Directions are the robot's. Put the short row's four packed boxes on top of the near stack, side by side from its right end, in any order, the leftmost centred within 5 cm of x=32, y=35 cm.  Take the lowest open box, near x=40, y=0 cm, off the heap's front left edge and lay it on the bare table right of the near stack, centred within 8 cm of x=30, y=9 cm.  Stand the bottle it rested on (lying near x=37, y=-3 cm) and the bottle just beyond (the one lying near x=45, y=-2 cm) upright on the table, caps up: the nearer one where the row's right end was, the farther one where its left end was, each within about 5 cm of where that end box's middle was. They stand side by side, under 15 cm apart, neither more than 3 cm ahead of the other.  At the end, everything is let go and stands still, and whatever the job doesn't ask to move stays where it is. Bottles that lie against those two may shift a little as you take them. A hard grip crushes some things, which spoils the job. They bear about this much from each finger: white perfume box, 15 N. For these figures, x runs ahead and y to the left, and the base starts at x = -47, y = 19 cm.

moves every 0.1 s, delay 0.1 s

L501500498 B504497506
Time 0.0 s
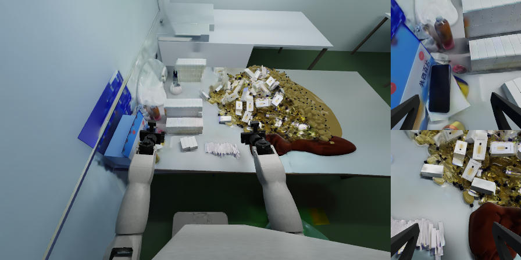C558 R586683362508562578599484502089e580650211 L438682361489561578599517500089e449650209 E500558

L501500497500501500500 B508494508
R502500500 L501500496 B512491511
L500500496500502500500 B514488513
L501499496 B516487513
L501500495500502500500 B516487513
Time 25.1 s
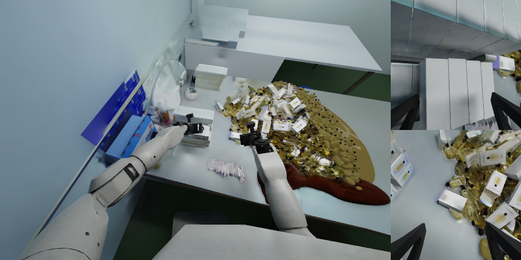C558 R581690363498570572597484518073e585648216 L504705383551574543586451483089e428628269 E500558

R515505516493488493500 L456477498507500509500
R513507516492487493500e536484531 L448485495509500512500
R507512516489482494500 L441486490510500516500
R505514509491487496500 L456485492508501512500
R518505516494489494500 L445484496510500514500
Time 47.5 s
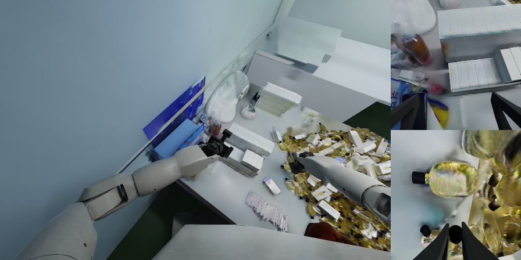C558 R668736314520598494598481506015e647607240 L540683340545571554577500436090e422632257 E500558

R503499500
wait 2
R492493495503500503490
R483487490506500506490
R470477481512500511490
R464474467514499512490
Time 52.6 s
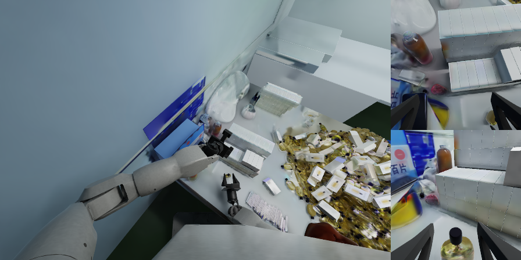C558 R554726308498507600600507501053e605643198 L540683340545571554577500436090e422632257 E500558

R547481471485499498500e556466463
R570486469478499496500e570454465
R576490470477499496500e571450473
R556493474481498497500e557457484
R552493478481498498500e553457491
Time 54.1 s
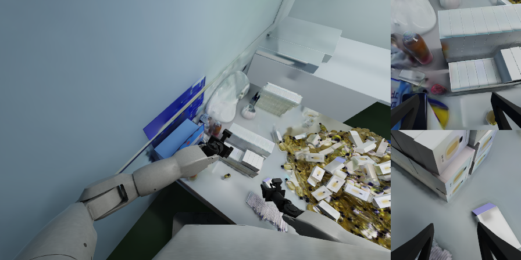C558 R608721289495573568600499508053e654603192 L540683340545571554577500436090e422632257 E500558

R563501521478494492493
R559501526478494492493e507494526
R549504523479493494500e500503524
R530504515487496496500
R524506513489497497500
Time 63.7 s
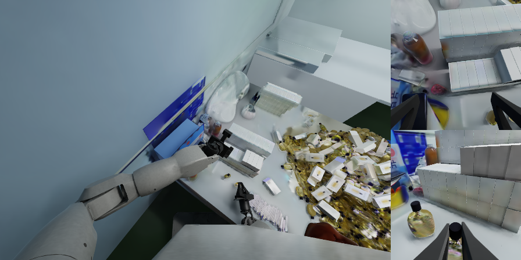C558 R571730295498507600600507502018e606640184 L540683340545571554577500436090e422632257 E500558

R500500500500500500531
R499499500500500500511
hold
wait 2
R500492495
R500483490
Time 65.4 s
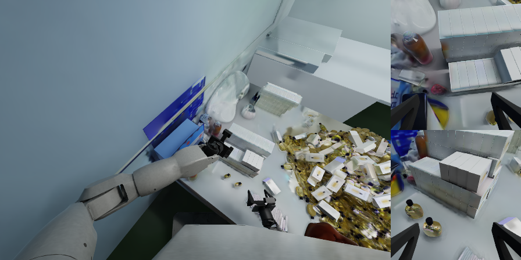C558 R586709281498535594600501502089e634615167 L540683340545571554577500436090e422632257 E500558

R497501498
R498501499
hold
hold
hold
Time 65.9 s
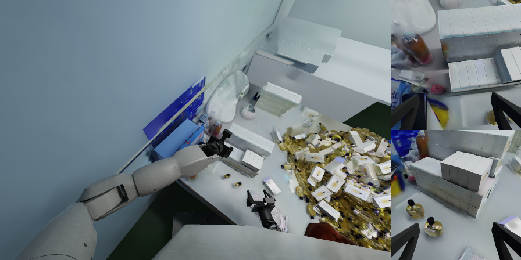C558 R585709280498535594600501502089e634615167 L540683340545571554577500436090e422632257 E500558

hold
hold
hold
hold
hold
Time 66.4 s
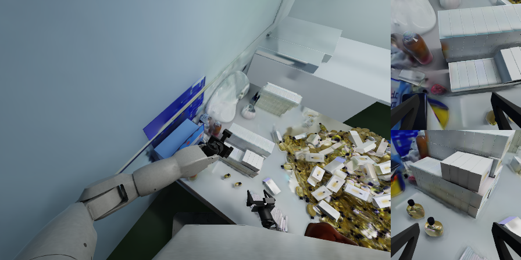C558 R585709280498535594600501502089e634615167 L540683340545571554577500436090e422632257 E500558

hold
hold
hold
hold
hold
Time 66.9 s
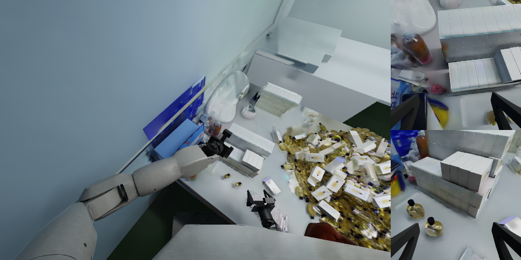C558 R585709280498535594600501502089e634615167 L540683340545571554577500436090e422632257 E500558

done
